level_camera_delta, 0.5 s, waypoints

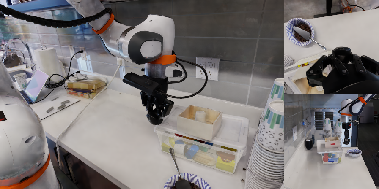R 19 358 581, -10 99 0, -67 -7 74, 44. Camera 552, -3 41 91, 100 8 0

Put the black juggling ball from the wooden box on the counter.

R451634481499500488460
